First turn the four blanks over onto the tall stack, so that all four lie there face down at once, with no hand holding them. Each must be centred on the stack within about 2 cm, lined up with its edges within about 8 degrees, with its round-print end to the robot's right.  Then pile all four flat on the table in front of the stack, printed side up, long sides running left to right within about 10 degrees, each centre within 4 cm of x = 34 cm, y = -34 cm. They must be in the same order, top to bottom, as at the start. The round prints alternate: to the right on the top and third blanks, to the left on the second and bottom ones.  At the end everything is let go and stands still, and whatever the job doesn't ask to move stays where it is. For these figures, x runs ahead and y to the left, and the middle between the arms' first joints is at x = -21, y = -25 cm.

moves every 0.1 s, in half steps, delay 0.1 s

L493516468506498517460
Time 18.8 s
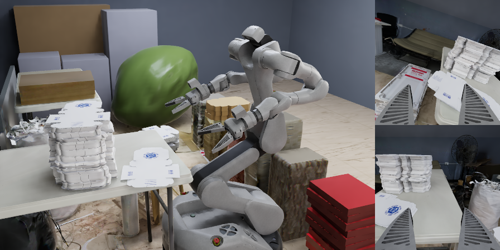C520 R473667763412537469467500594119e633626798 L518666640413536467456470585119e665628709

L483532436513498535460
L463550393532498546460e451606429
L442554368548502549476e435630376
L420552371554506539484
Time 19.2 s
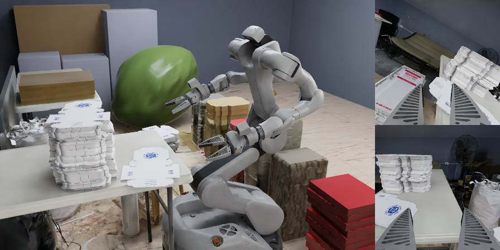C520 R473667763412537469467500594119e633626798 L514676621406517471467442574053e657640700

L406548389557510529500
L398542418557510525500
L399544431555506524500
L396542453553504517500
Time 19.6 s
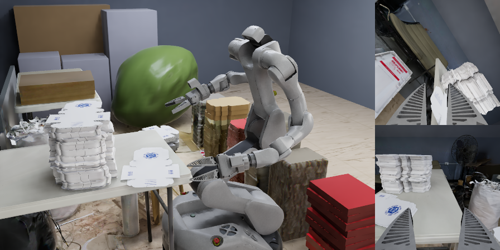C520 R473667763412537469467500594119e633626798 L497687603402509481483412545049e639658678

L393540467553502513500e395534432
L389536496550502516500
L389538519546502519500
L410528531536502517500
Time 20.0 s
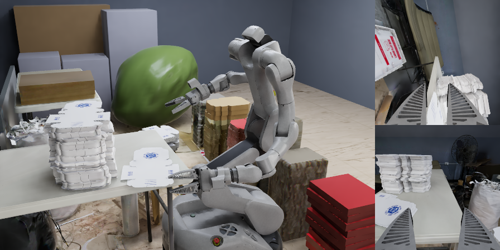C520 R473667763412537469467500594119e633626798 L477697600401505484493401512049e621664668

L430514534527500514500
L463504520514500509500
L485496507505500504500
L499496497
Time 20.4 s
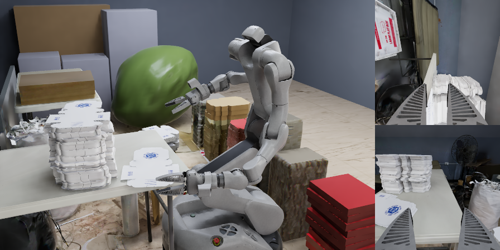C520 R473667763412537469467500594119e633626798 L468699605401501486499400500049e612666667

L499498497
hold
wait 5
L500500517
L502500535
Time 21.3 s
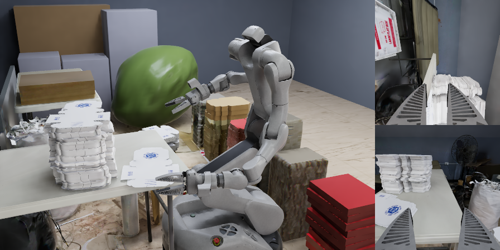C520 R473667763412537469467500594119e633626798 L468699605401500485499400500049e613666668

L513504541
L523506536
L526508533
L526508535
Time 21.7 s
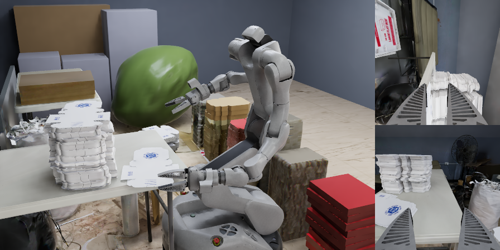C520 R473667763412537469467500594119e633626798 L471698612401500485500400500049e616666674

L524508532
L523506530e536494513
L521504525e534492506
L520506516
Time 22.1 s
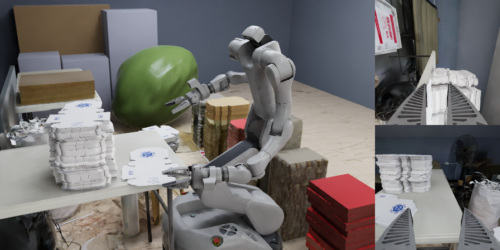C520 R473667763412537469467500594119e633626798 L475698618401500485500400500049e620665677

L512520502
L503534491
L497540503
L490534522
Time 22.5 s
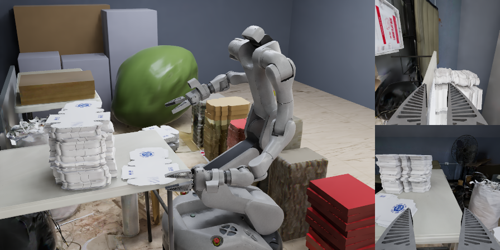C520 R473667763412537469467500594119e633626798 L476704617401501485499400500049e622665676

L484520556
L480510578500504500500e508498524
L490504556e510498512
L503504514
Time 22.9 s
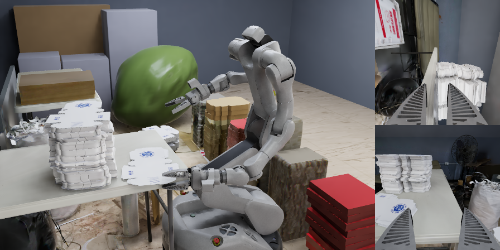C520 R473667763412537469467500594119e633626798 L473707629401501487499400500049e621665678

hold
hold
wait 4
R500500500500500500494 L500500500500500500494
R500500500500500500494 L500500500500500500494
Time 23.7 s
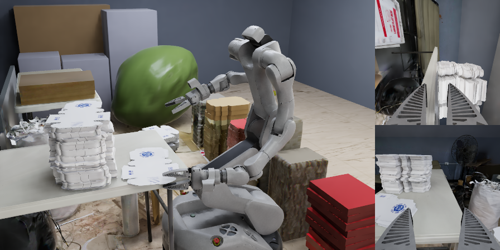C520 R473667763412537469467500594116e633626798 L473706629401501487499400500048e622665679

R500500500500500500488 L500500500500500500488
R500500500500500500488 L500500500500500500488
R500500500500500500488 L500500500500500500488
R500500500500500500488 L500500500500500500488
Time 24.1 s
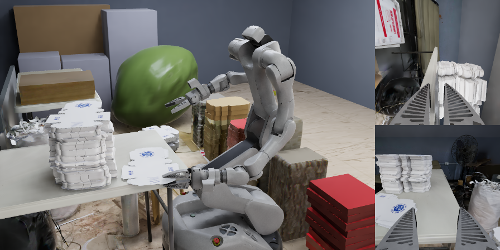C520 R473667763412537469467500594098e633626798 L473706629401501487499400500028e622665679

R500500500500500500488 L500500500500500500488
R500500500500500500488 L500500500500500500488
R500500500500500500488 L500500500500500500491
R500500500500500500488 L500500500500500500493
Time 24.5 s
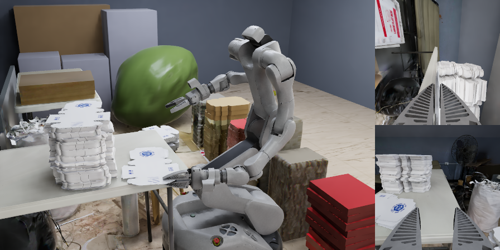C520 R473667763412537469467500594077e633626798 L473706629401501487499400500010e622665679

R500500500500500500493 L500500500500500500494
L500500500500500500495
L500500500500500500495
L500500500500500500495
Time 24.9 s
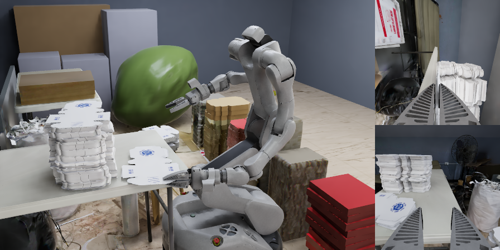C520 R473667763412537469467500594071e633625800 L473706629401501487499400500009e623665679

L500500500500500500504
R506502496512490509500 L504494499
R509502493524478515500 L511486498
R519508483539466527500 L523470502
R525508473549458535500 L530456511
R529512466549456539500 L539436533500510500500e560480505
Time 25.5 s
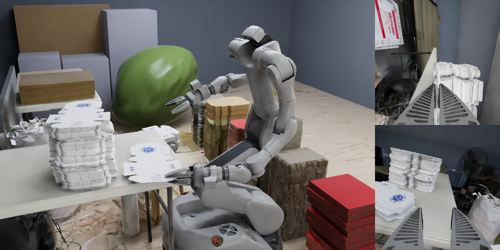C520 R475667761414530460451470582071e632623809 L477700628401500486500400500008e627663680

R528510463545458540500 L543424550500520500500e570474489
R524506464539458540500 L546418572499536497500
R517502464534458540500 L545412587499546497500
R514498461530458541500 L533426584496550499500
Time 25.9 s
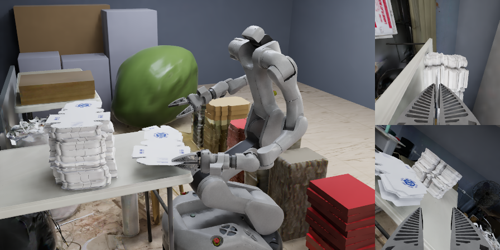C520 R480669755421521443445435552071e625624822 L485682640400500507500400499008e637659675

R515496459525456541500 L524444573496548499500
R515492459519454541500 L520452561496546499500
R515490459515454540500 L517454557496546499500
R515490459512452538500 L515462552497548497500e471450357
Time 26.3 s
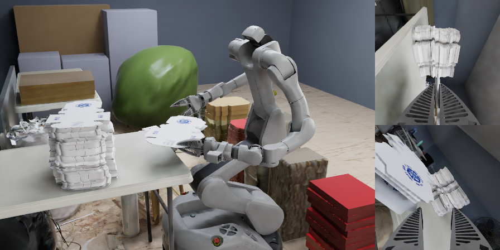C520 R483668747437511423455414525071e611632832 L489671653407500537500400500008e637654656

R514490461510452538500 L514466550497550497500e454434345
R512490462508452537500 L512478536496552499500
R510488461505454538500 L507478532497554501500
R511488457505458534500 L499482521497542501500e399430393
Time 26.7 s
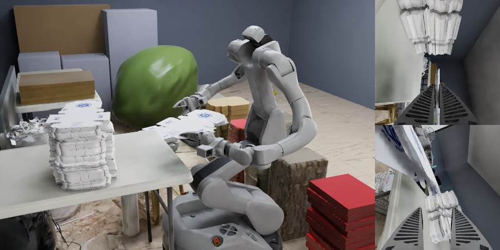C520 R487668740463503407473404508071e590641837 L492666664427500568499400498008e626644632

R510488455504462531500 L493484506495530502500
R507490445503466527500 L496494494494514500500
R502490437502470524500e403514497 L496490492e483460470
R496490428501474522500e403506497 Le496464475
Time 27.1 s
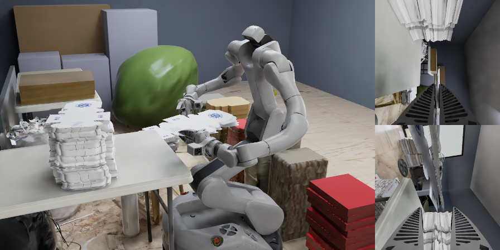C520 R490667729486500401489401502071e570648836 L491664666436500577499400500008e614635620

R489494426503476520500 L500502494
R485492437502482518500 L499498496
R486488452500486513500
R494492475498492506500e463496497 Le494472483
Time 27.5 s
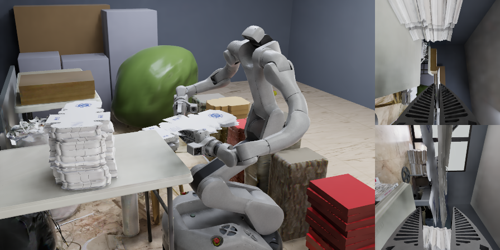C520 R489667716500500400499400500071e556649834 L491664665436501577500400501008e613631618

R495494492e482490508 Le494472483
R493502502 L498500493
R496502501
L503502503
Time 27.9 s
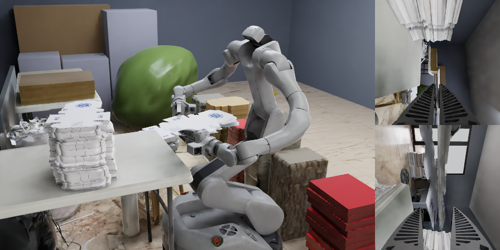C520 R489666715501499400500400501071e552649834 L491664665436501577500400501008e613629616

L501502503
hold
hold
hold
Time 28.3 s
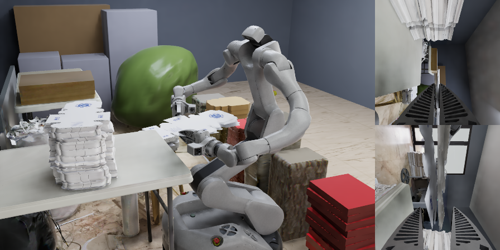C520 R489666715501500400500400500071e553649834 L491665665436501577499400501008e613629616

R503494503502502501494
R506490507500504500494
R507492505500502500488
R506498502501500498488e505492510
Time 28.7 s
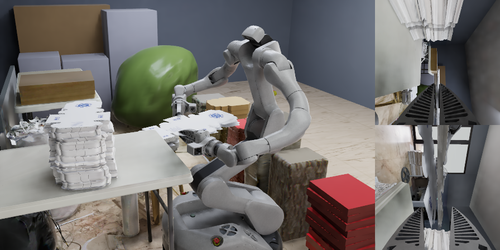C520 R489665716500500400501400500060e554648835 L491664665436501577499400501008e613628616

R500496500500500500488
R503500499500500500488
R504500499498500499488
R504500499498500499488
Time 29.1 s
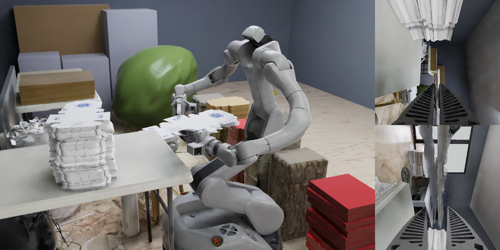C520 R489665716500500400501400500037e554647836 L491664665436501577499400500008e613628616

R503498499501500498488
R502500501501500498488
R502502501500500500488
R500502500500500500488
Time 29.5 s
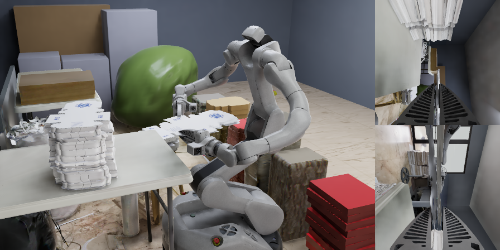C520 R489664716500500400500400500021e554647836 L491664665436501577499400501008e613628616

R500504500500500500489
R499502502500500500491
R499502502500500500492
R500500500500500500494
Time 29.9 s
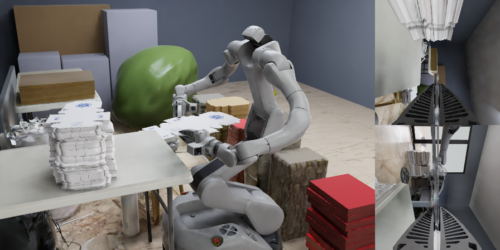C520 R490665716500500400500400500010e554647836 L491664665436501577499400501009e613628616

R500500500500500500494
R500500500500500500495
R500500500500500500495 L501500496500500500540
R500500500500500500504 L504500495500500500540
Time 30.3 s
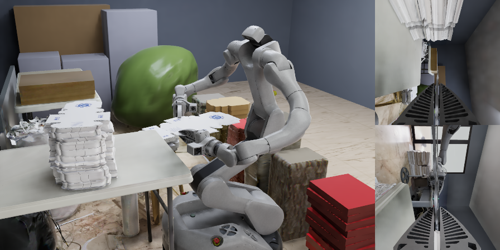C520 R490665716500500400500400500008e554647836 L491664665436501577500400500033e613627615

L511502487500500500540
L518504481500502500526e496460482
R500498511e498484516 L549504441500494500517e522432476
R501498522e499478521 L573500395496486499506
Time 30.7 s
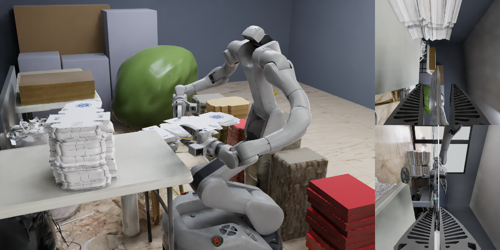C520 R490664716500499400500400501008e554646837 L495662660435498576502400499069e616623614

R496504535503502499500 L583512407492482497500
R490502539501502496500 L577518430491478497500
R489502536499506478500 L564522466478474507500
R483498534498510465500 L553528490467474515500
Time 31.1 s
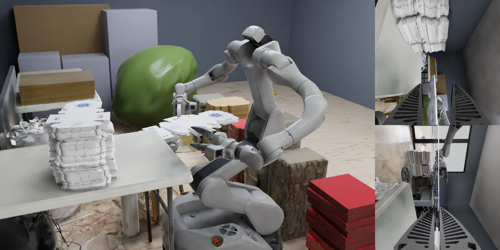C520 R488664723497499400494400501008e555642841 L506658642424501565508401510069e631612616

R482504532499514451500e509454539 L546534502452474521500
R481504527497518439500e511442546 L536522500442472526500
R478514524495522432500 L528510500435474527500
R483514517491522426500 L522502499431476526500
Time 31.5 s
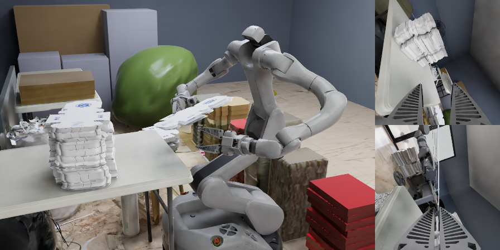C520 R482662728483498401456411509008e556633847 L513662642413509549519416551069e654613630

R485514512486522422500 L517492500427480524500
R487516506483520424500 L515488501425484524500
R492514497479516429500e526488510 L510486502426492522500
R493508491477514436500e533506502 L505482504429496521500
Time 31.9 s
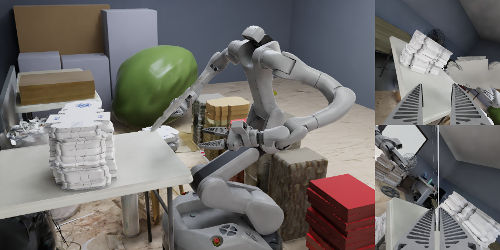C520 R478664730468498405420447528008e559625852 L515661642407516533524459588069e667614644

R489496490472514437500 L505482504428500523500
R490492486470512438500 L505480504429504525500
R495484483466508436500e523506500 L506480500428506527500
R494474481462506435500e529510498 L507478498428506529500
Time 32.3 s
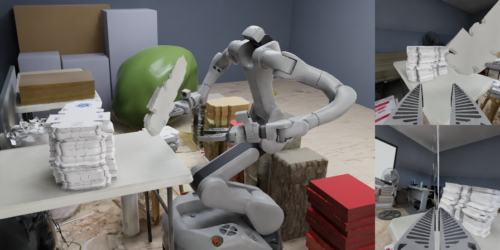C520 R474661728456494410410502544008e563625853 L516657644405516527530520593069e670617652

R494468483458506434500 L511478493429508531500
R497464480458504436500 L514476492430512534500
R499460478457502437500 L515474493431516537500
R502456477455500437500e527506497 L517474494431518537500
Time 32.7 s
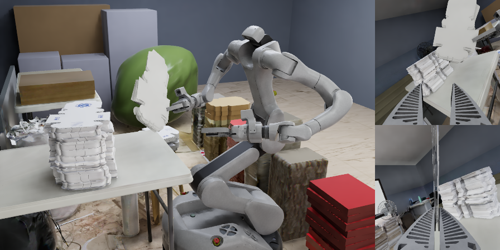C520 R472655726449489415422549540008e567626853 L519654643405508530528563572069e668624656

R500450477456498439500e529508496 L517474494431518538500e455568501
R499448478456498439500 L515474493432518539500
R497440473457496442500 L508476496432514539500
R495432466457496442500 L503476499431508537500
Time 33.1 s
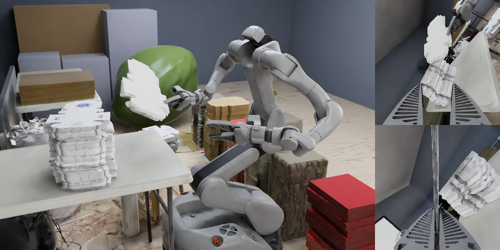C520 R469644722443486419452586519008e569628852 L523651643408502539515594529069e660636656

R475408440457496444500e487540478 L497478501447504529500
R456386416456498446500e463578455 L495480502461502524500
R438372396461498460500 L497490501481500512500
R427376392468500471500 L505494504492502505500
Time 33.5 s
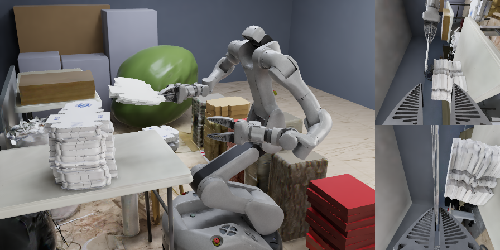C520 R462630707439489422492599493008e562638844 L522648643408499540500600501069e655643657

R407406398482504485500 L503500503
R400430400493506495500
R385454396500508500500e392572346 L502504501e519474490
R377462389502510501500e399554333 Le522468487
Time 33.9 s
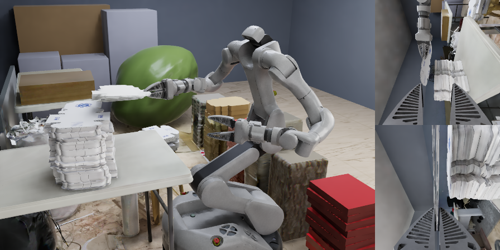C520 R444623687435493424502599489008e543654821 L523648643409499541498600500069e656640656

R381474384502510501500
R384476387503510503500
R398484405505508504500
R416488420505506504500 Le521464482
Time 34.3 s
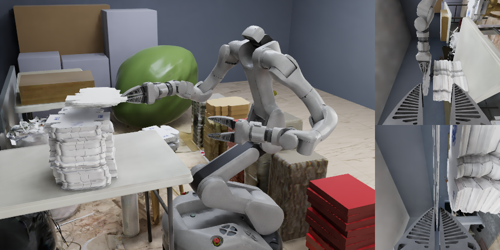C520 R422624665430496428502600493008e528658794 L523648643409499541499600500069e659637654

R441500440506504502500e471488421 Le525456477
R460506453504502499500e486490439 L502504501
R474522465506500496500
R479532471509498493500 Le517464483
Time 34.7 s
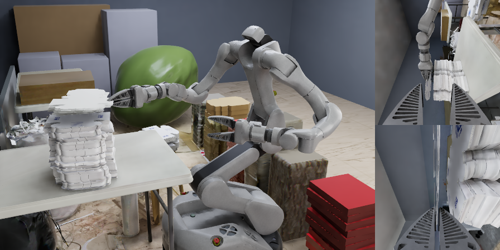C520 R412627656428500430503600497008e522656781 L523648643409500541500600500069e661633651

R488528481507498492500 Le519456477
R496520488507498494500
R501510492
R502502494 Le507482492
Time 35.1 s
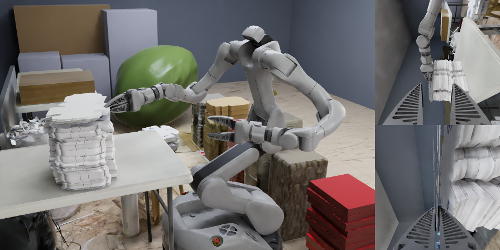C520 R410632654429506430507600502008e520655779 L523648643409499541499600500069e662629649

R504500495 Le507482492
R504500495
R504500495
R504500495
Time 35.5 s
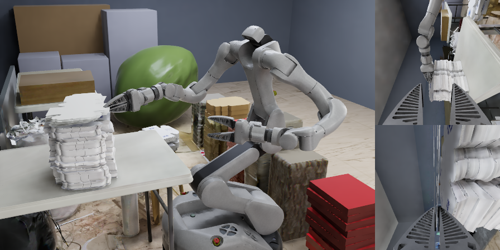C520 R410632654429506430507600502008e520655778 L523648643409499541499600500069e663628649

R504500495
hold
hold
hold
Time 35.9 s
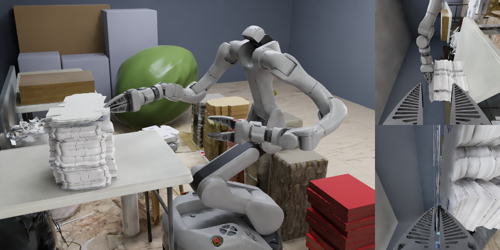C520 R410632653429506430507600502008e518653778 L523648643409499541499600500069e663627648

hold
R500500500511500487528
R500500500524500475528
R506480507527502474517
R515486512527502474500
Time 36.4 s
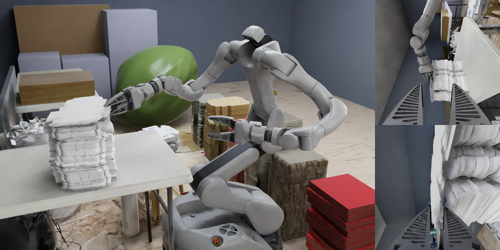C520 R412633654432526432521596516032e514650776 L523648643409499541499600500069e663627648

R534484517518502481500
R549480522511502487500
R531482537504504495500
R505482551499506502500e480488548
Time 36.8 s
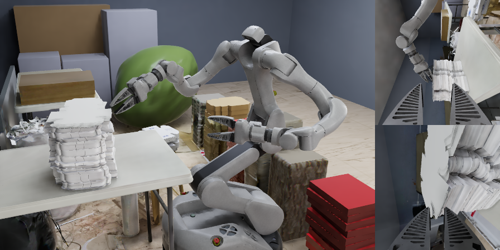C520 R420631657436540435531591526033e508645776 L523648643409499541499600500069e663627648

R492488580499510504500e484494573
R488484604498514506500
R484490609498516506500
R482504608498516506500e509500586
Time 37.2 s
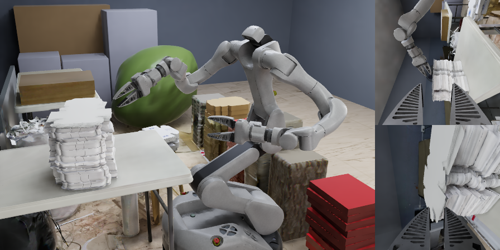C520 R419629676429537440530593522033e507644790 L523648643409499541499600500069e663627648

R478504607498516506500e509494591
R473504609498516506500
R471504609498516506500
R473512607498516506500
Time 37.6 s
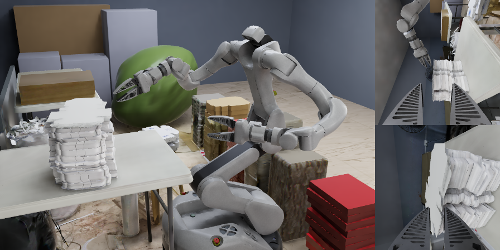C520 R414628696422533447527595518033e510644804 L523648643409499541499600500069e663627648

R477512585501512504500e520486569
R480514565501510503500e511480557
R485502541499506504500
R493500519
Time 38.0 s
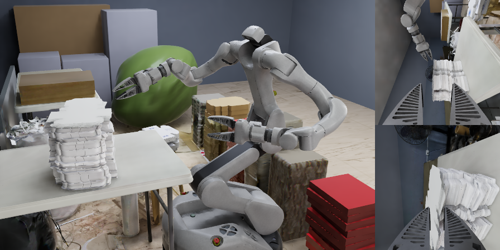C520 R412630705419531450526595516033e513643813 L523648643409499541499600500069e663627648

R497500508
R499498504
R499496504
R499496504
R499496502
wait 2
R488528493488504521494
R478552485477504539494
